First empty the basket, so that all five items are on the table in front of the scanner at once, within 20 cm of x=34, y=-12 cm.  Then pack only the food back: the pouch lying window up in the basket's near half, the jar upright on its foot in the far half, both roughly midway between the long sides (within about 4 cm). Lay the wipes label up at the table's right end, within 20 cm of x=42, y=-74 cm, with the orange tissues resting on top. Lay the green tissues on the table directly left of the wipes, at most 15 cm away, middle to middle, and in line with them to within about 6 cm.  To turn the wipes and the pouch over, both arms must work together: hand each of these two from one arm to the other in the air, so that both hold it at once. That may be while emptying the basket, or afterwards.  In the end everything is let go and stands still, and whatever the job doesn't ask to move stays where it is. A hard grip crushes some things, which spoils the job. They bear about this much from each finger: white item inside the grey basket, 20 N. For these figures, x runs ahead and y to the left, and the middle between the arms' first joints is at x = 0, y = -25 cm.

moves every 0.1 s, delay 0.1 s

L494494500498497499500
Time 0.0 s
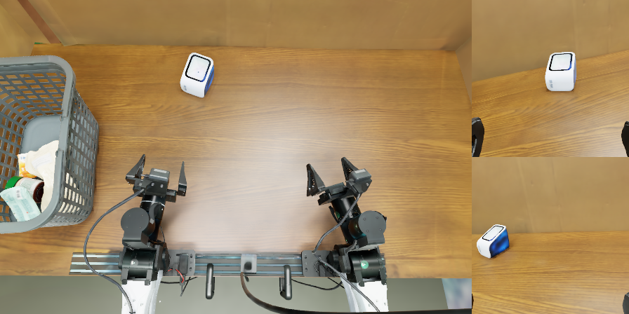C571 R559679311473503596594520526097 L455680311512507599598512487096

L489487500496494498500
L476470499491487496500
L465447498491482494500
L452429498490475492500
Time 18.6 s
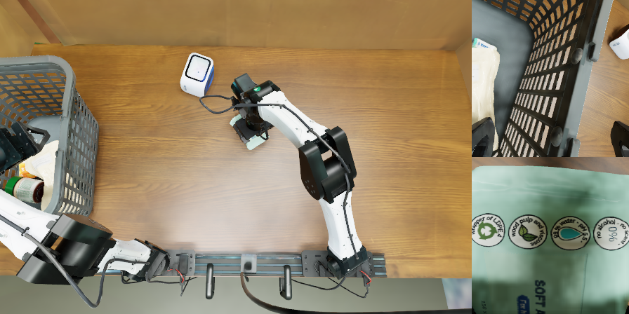C571 R515722346496600505585501553068 L387651310510579560584461538083

R514521488495499495508 L454546477489507514505
R513517488495499495515 L470559477486512514500
R512515488495499496509 L480569476483516513500
R512506488495499496506 L493569477481517512500
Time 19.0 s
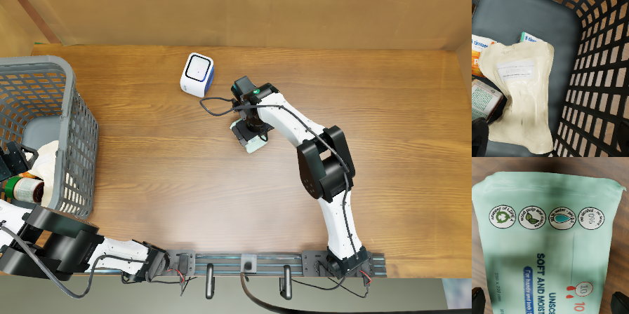C571 R515724346497600505585500553084 L373667304502586551591477535090

R512497487495499496500 L500564478481517512500
R507475489499502501500 L505548482484514510500
R502453492503504506500 L507530487488511509500
R489430490511510520500 L504510493494507508500
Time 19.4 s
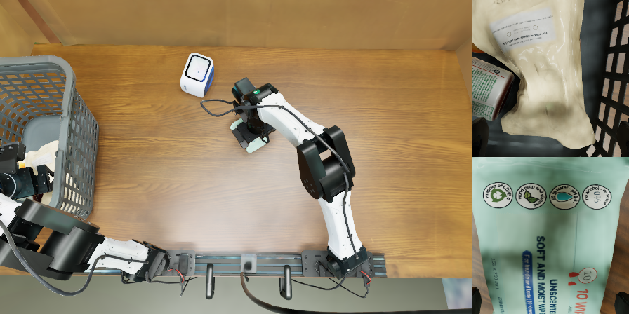C571 R516723344499600502585500552087 L373689298502594534597490523090

R478416485517516532500 L501497496498504506500
R469413477517517541496 L499491499500501505500
R466419468513515544500 L499491501501501505500
R462428462510510545494 L500491501501500504500
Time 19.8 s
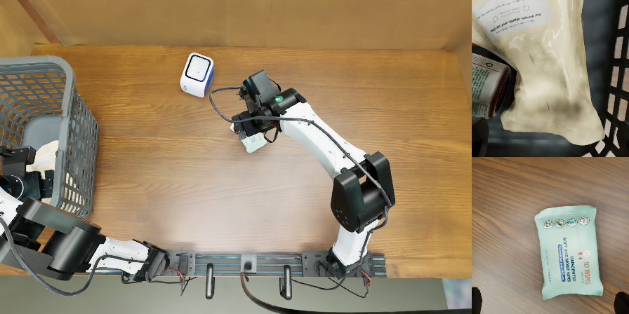C571 R509696345469590530590517541085 L374692297501595530598493519090

R460433457509506544500 L500491501502500504500
R461434457510502544495 L500493501501500503500
R463435458511500542500 L501497501
R469444461510498537500
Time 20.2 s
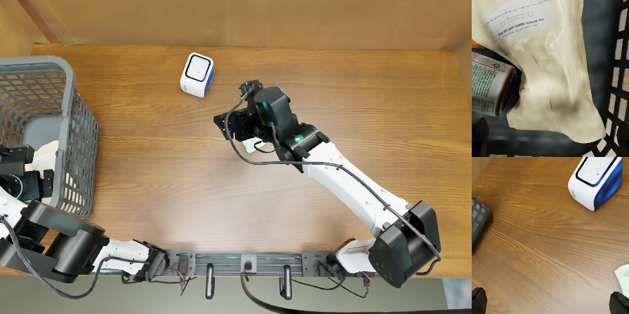C571 R493668338433552552574550545079 L374690297497595531598496519090

R474454465508497532500
R484471474505497522500
R490483481503498515500
R498494488501500507500
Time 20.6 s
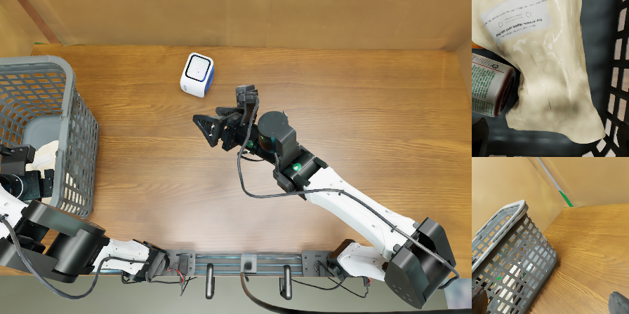C571 R482650329418516555550565557078 L374690297498595531598497519090

R502500492
R504504494
R504503495
R504503494
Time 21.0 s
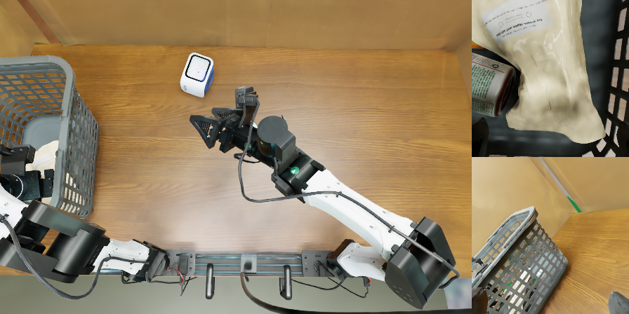C571 R481648328417512555547567557078 L374690297497595531598497519090

R504503494
R503501495
R502500497
hold
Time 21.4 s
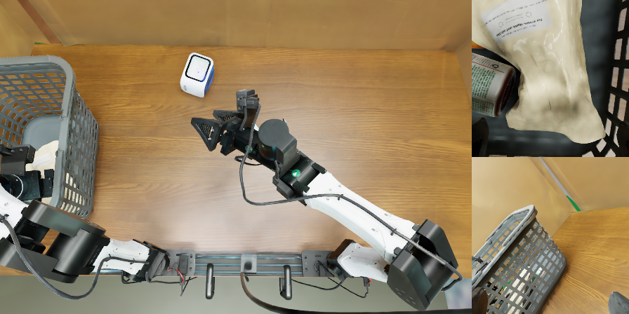C571 R482649327417512555548567557078 L374690297497595531598497519090

hold
hold
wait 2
L501506503501500501500
L502513506501501503500
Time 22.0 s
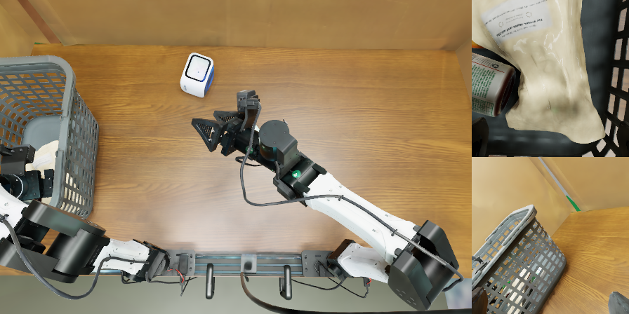C571 R482649327417512555548567557078 L373690297496595531598498519090

L504523510501501503500
L505529512501501503500
L505527509
L504522505
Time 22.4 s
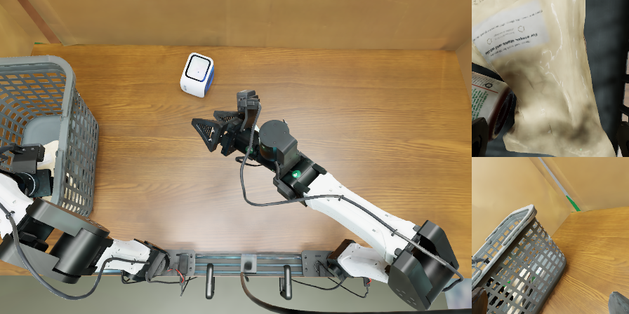C571 R482649327417512555548567557078 L374697301492594534599502517090

L500517504
L499518503
L500521503
L501524503498499497500
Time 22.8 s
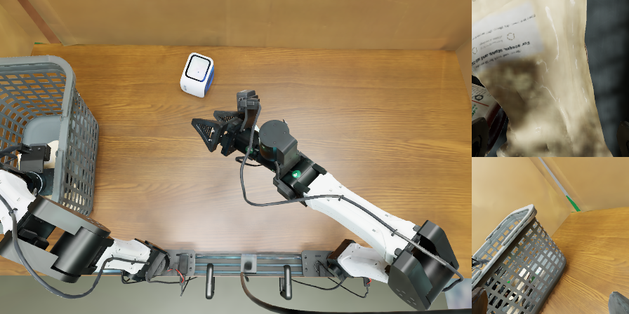C571 R482649327417512555548566557078 L374701303490593535598504517090

L501526503497500496500
L501526503497500496500
L501521501498500496500
L502516499498499496500
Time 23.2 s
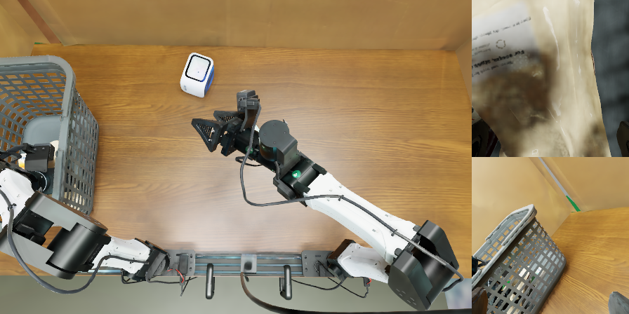C571 R482649327417512555548566557078 L374705305490593535598505517090

L501512498498499496495
L501512499498500497495
L500511499498500497494
L499511498498500497495
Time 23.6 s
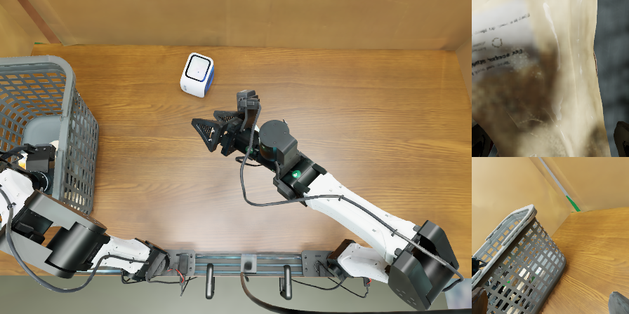C571 R482649327417512555548566557078 L374706305490593534598504517085

L499509499498500497494
L497504499499500499495
L497503499499500499494
L497503499
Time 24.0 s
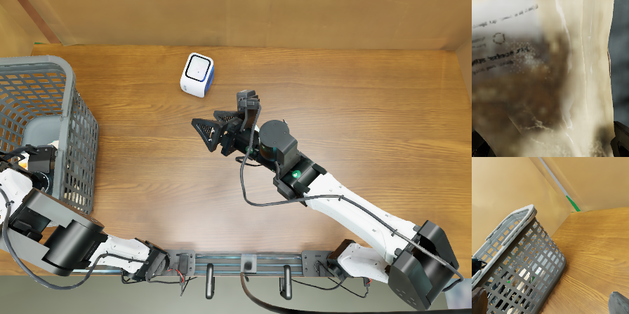C571 R482649327417512555548566557078 L374708304491594533598503517078

L497503499500500499494
L497503499500500499495
L498502500500500499494
L498502500500500499495
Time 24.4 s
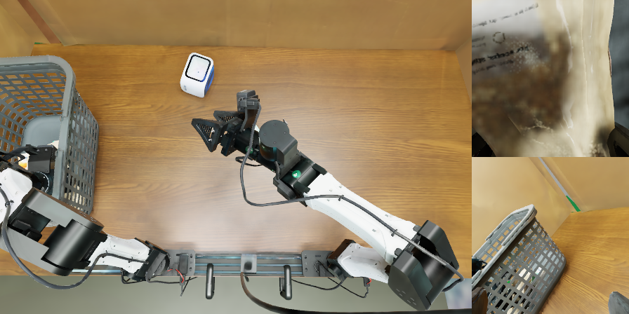C571 R482649327417512555548566557078 L374708304492594533598502517074

L499502500500500499495
L500502500500500499507
L501502499
L501502499
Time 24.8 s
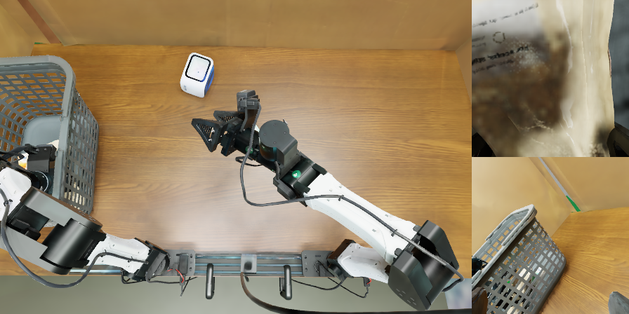C571 R482649327417512555548566557078 L373708305492594533598502517074

L500495499
L499489498
L497478497
L495467497
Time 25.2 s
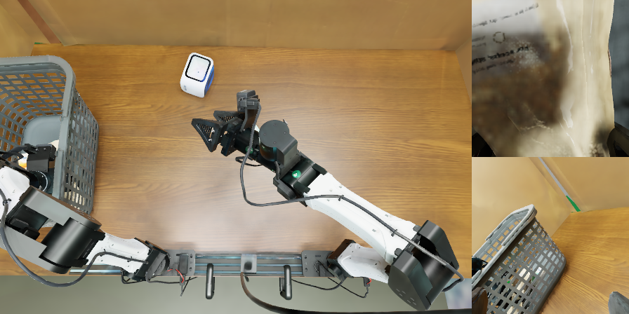C571 R482649327417512555548566557078 L374708304494595532598500517074

L491462499502500504500
L490460501503501506500
L492468501503501506500
L493474501504501506500
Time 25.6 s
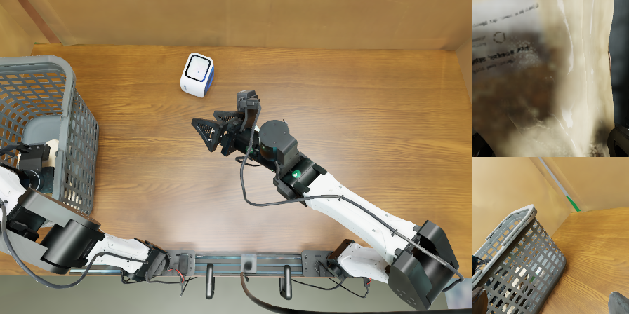C571 R482649327417512555548566557078 L374702303497595530598498518074

L494478502504500506500
L495479502504500506500
L495479503504500506500
L496479502503500505500
L496480502503500505500
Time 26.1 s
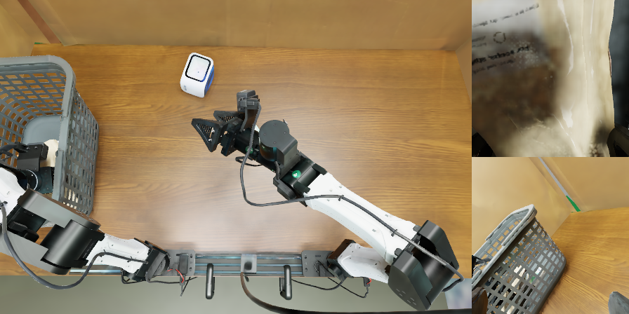C571 R482649327417512555548566557078 L373701303496595530598498517074

L496484502503500505500
L498491501502500502500
L499498501
hold
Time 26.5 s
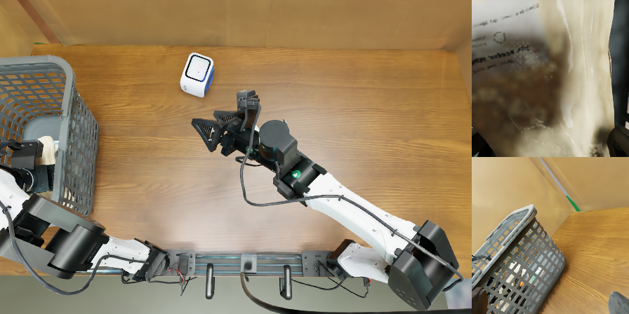C571 R482649327417512555548566557078 L372696303492594533598502518074

L500502500
L501502500
L501502500
L500502500
L500502500
L500502500
L501502500
L500502500
L500494501500503501500
L500485502500505502500
L499470504501509504500
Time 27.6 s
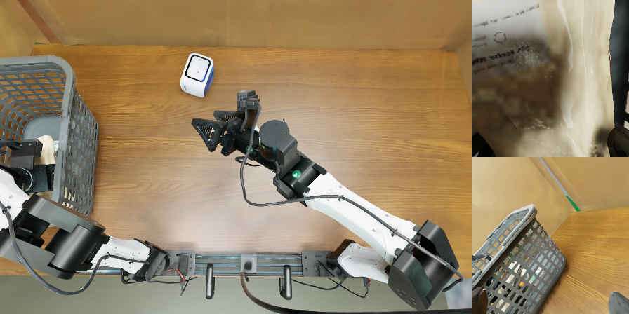C571 R482649327417512555548566557078 L372695303493594533599502516074

L498458506502512506500
L498444509503516510500
L499436510504520512500
L505429512505523515500
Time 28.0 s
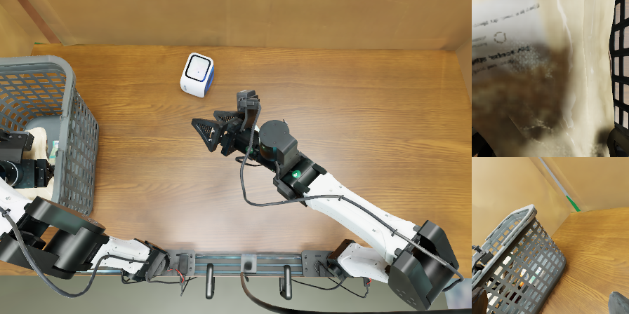C571 R482649327417512555548566557078 L372679304493594535600506503074

L509425514506526516500
L520426516505529518500
L527427520505533520500
L540436522505535520500
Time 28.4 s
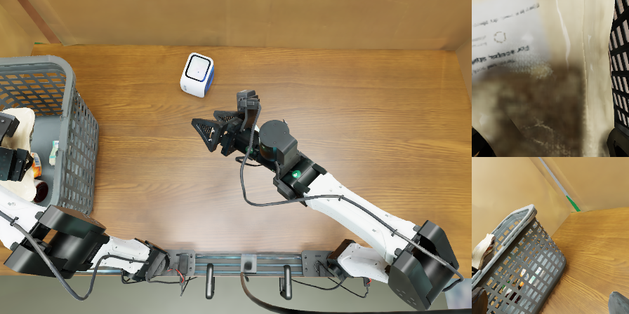C571 R482649327417512555548566557078 L375657307489591541596519482074

L547441522505535520500
L558453522505533517500
L564461521506531515500
L570474520508527509500
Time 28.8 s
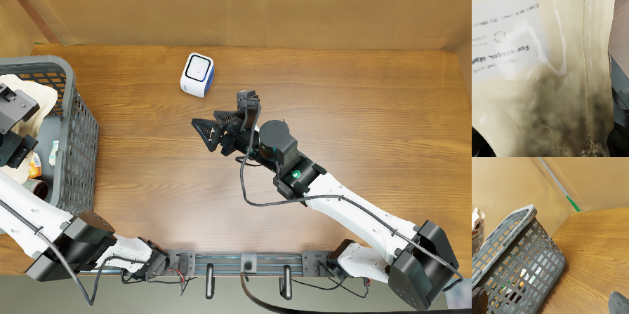C571 R482649327417512555548566557078 L390640314490586549579537452074

L574484519508524504500
L578501519509522497500
L579513522509520492500
L575525520508515485500
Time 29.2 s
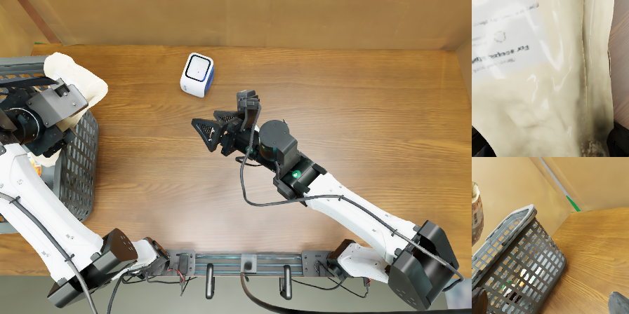C571 R482649327417512555548566557078 L415634320500580560560548436074

L571531518506511481500
L569543516505508474500
L569551515503508469500
L565555511500507467500
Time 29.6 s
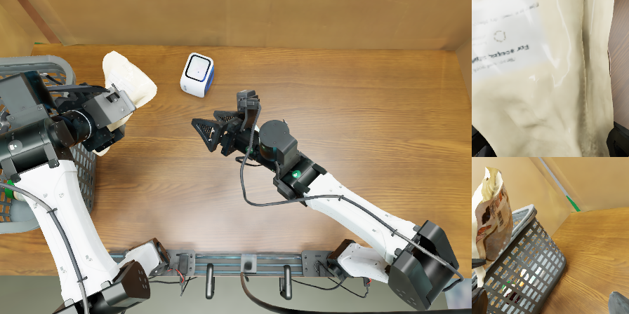C571 R482649327417512555548566557078 L439647328525570567557545431074

L560553509499507467500
L547541504498505473500
L537530499496504478500
L524515497497502485500
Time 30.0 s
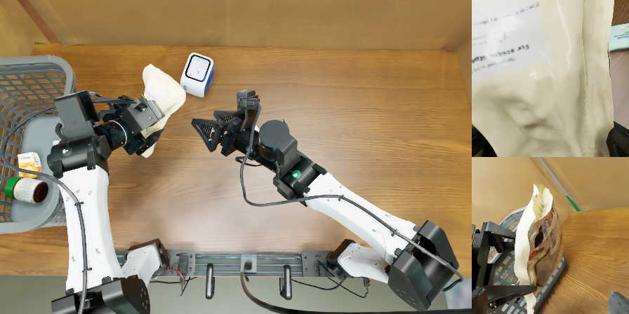C571 R482649327417512555548566557078 L452661332545562565562531428074

L516507496498501491500
L511504496499501494500
L509503496500501496500
L508505496499501497500
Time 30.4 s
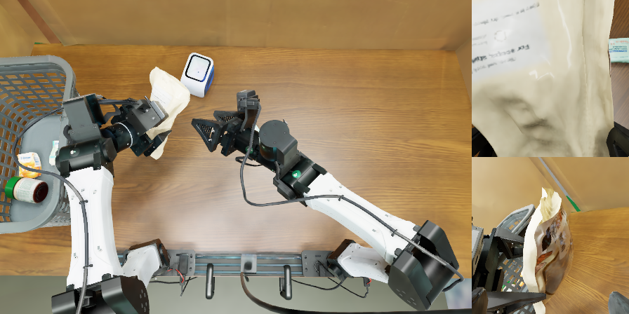C571 R482649327417512555548566557078 L455662332550558564564524427074

L507505496
L506504497
L503502498
hold
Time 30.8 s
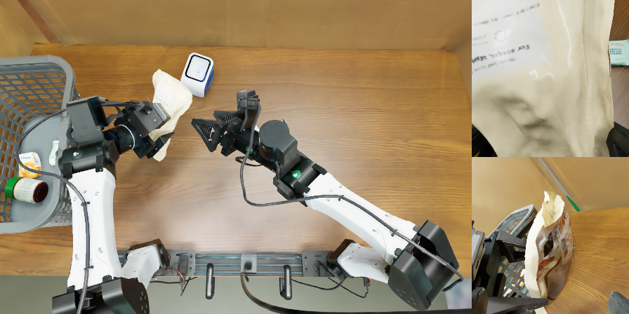C571 R482649327417512555548566557078 L456663331552558563564522426074

hold
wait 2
R494501505499500501500
R488502509498500502500
R476505517495500503500
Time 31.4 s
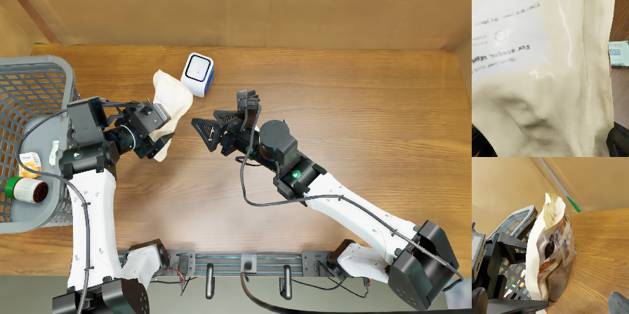C571 R482649327417511555547566558078 L457663331552558563564522426074

R465507525493500504500
R462503527495500504500
R464501526496500503500
R470499522498501502500
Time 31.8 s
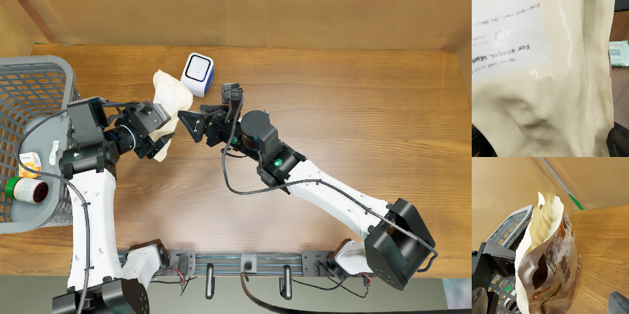C571 R472652334416512554546570556078 L457663331552558563564522426074

R474498519
R478500517
R480502517
R486502514
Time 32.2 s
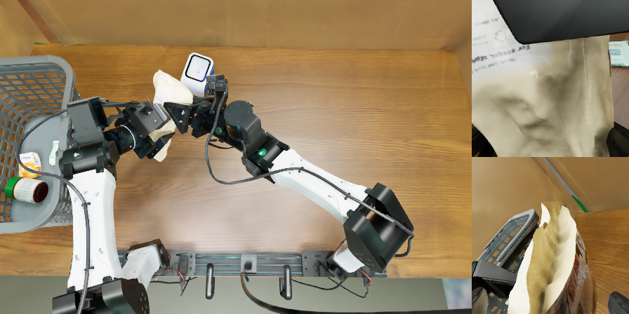C571 R465651338416511553544570556078 L457663331552558563564522426074

R492503510
R495502507498502501495
R496502507498502501495
R496502507498501501494
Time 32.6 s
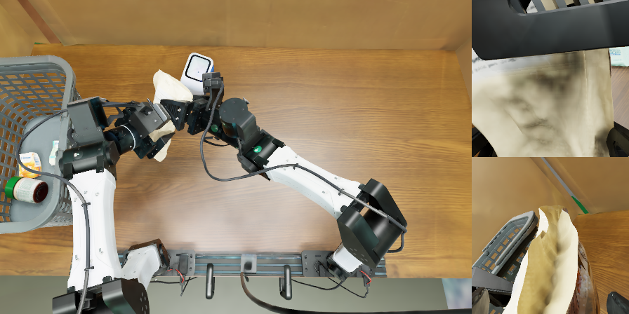C571 R463651340416511553544570556074 L457663331552558563564522426074

R496502507498501500494
R497502505498501500494
R499501504499501500495
R500501503500501500494
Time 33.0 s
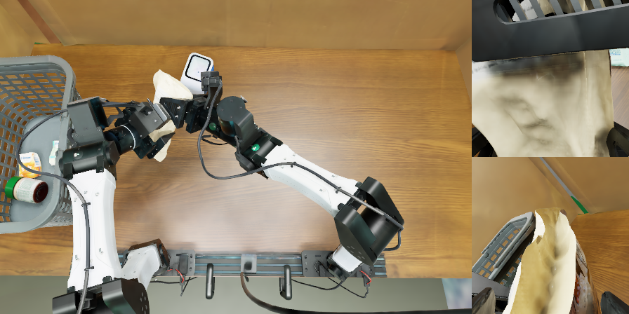C571 R462652341416511554544571554066 L457663331552558563564522426074

R500501502
R500500501500500500495
hold
R500499500500500500494
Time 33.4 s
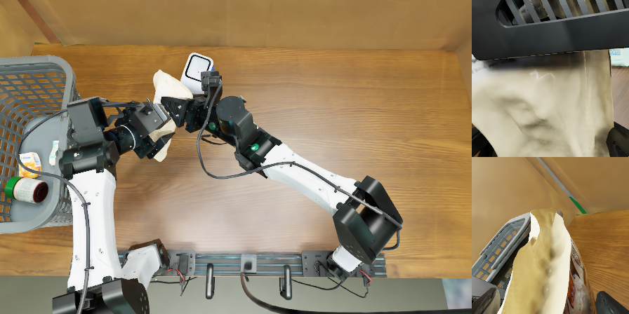C571 R462652341417511554545571554061 L457663331552558563564522426074

R500499500500500500495
R500499500500500500494
R500499500500500500495
R500499500500500500494
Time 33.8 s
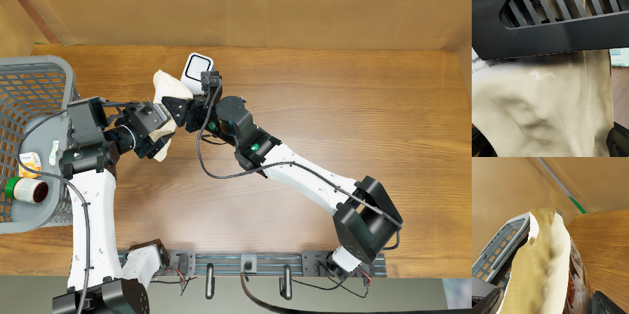C571 R462652341417512554545571554055 L457663331552558563564522426074

R500499500500500501494
R500499500500500501494
R500499500500500500494
R500499500500500500495
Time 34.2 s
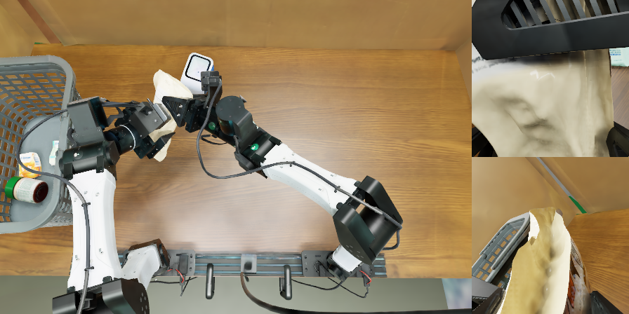C571 R462652341417512554545571554052 L457663331552558563564522426074

R500499500501500500495
R500499500501500500507
hold
L500500500500500500514
L500500500500500500510
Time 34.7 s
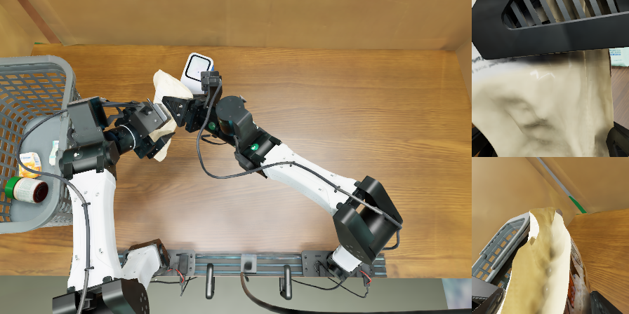C571 R462652341417512554545571554052 L457663331552558563564522426076

L500500500500500500518
L500500500500500500513
L496496495500500500507
L492491489
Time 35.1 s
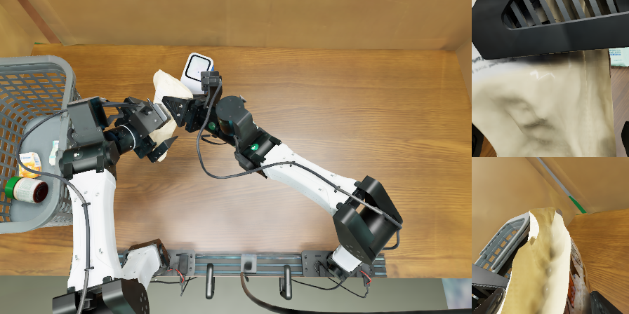C571 R462652341417512554545571554052 L457663331552558563564522426096

R498503499504500497500 L483478478
R496507498507499493500 L474465472503500501500
R492516497516499485500 L468457475502490499500
R488523496523499478500 L466457480500482497500
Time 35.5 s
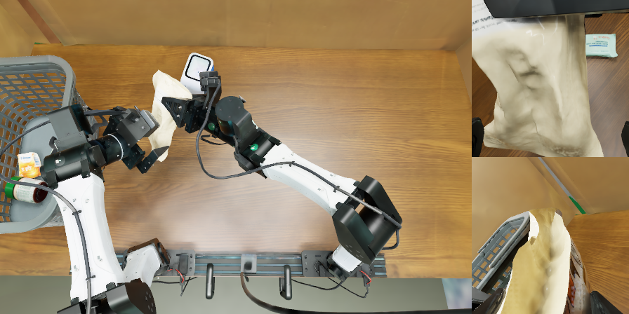C571 R462653341417512554547568556052 L451660322551561560568515428097

R484532493531497470500 L460464484494471493500
R482536493536496466500 L454471487490462489500
R483536494540495463500 L446477489487456487500
R483537495542494461500 L441481488486452486500
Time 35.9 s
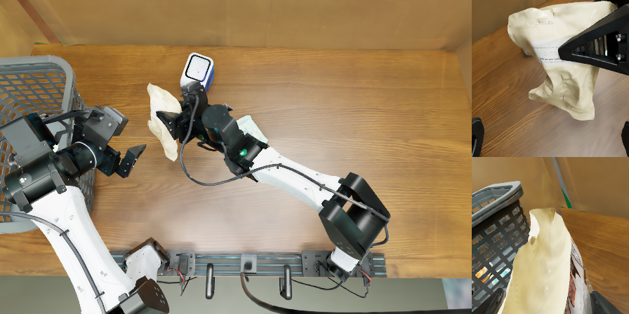C571 R456664339419521555558536573052 L438649316536562569586506450097

R484536495543493460500 L437484489486451485500
R484536495544492460500 L434490490485450484500
R484538495543491459500 L433496490486451484500
R485540496542490459500 L434499489487452484500
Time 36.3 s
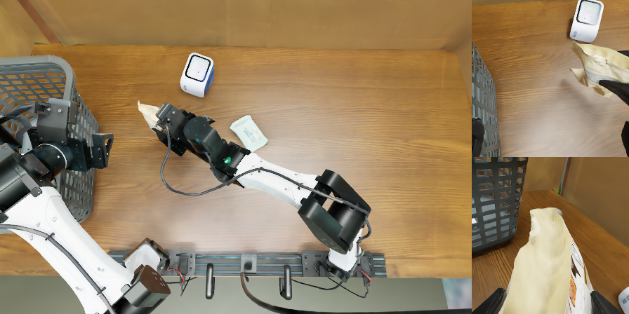C571 R450676336424530557554482582052 L420644314511569572599489495097

R485543496542489458500 L432504487488451484500
R485545495541488458500 L430508486488450483500
R486547495540487458500 L428517484487449484495
R486548495539486458500 L427523483486449485495
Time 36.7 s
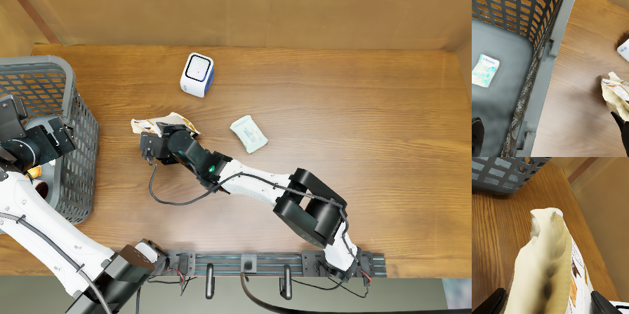C571 R445692335430539560526435571052 L400645312491578562588476542096

R490547497535487462500 L431533481484451488500
R493545498531488466500 L434540480482453491500
R498538500521492476500 L440549479479458496500
R500532501514496485500 L442553480477463501500
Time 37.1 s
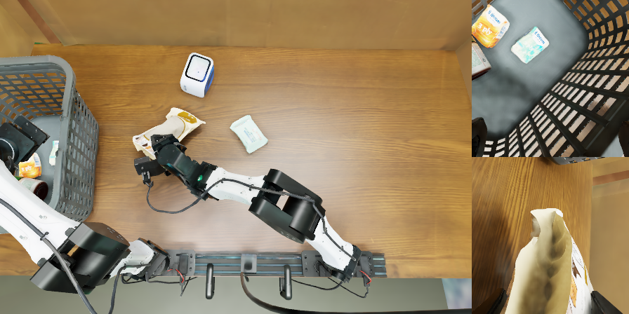C571 R441708333437545563488414549052 L382658309480589541557477579092

R501524501508498492500 L449562479473468505500
R501521500504499495500 L456572477470472506500
R501515498502499496514 L466574478469477507500
R501511498501500497505 L471568478470480508500
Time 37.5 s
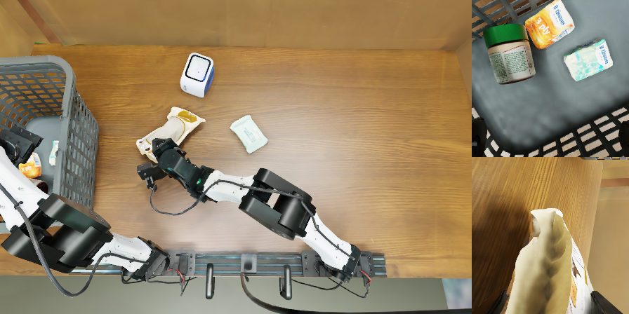C571 R441715334438544565480411541055 L368677306470595512532498595092

R501506498501500498508 L477550480475485508500
R501507497500500498505 L481536482480488507500
R507504491500500498505 L487519485486492506500
R512501486 L491510489491494505500
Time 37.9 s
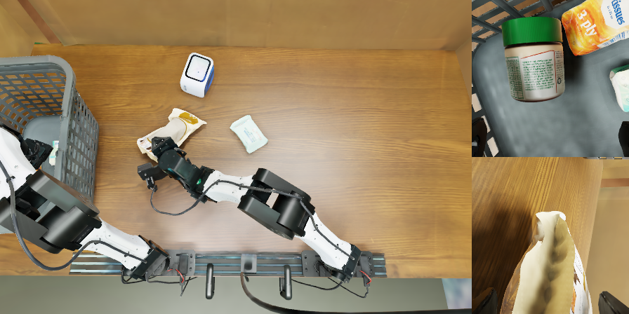C571 R441715334438544565480411540065 L363693303466593488520520596092

R525493474 L493506492493496504500
R536481465 L494506494495497503500
R534464470491503505500 L495507495495498502500
R528461478482507510500 L496507495495498502500
